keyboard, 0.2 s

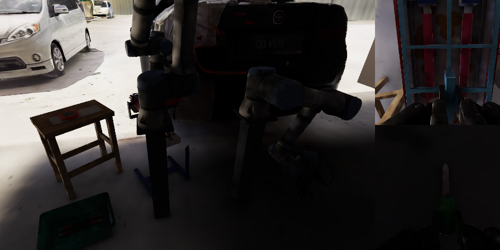R 704 1038 955, 9 100 0, 0 0 -100, 20. L -181 447 1198, -8 100 -1, 56 3 -83, 12. Camera 1096, 0 49 87, 100 0 0

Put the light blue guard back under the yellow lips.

R> x20 L> f3 i1 l1 x12
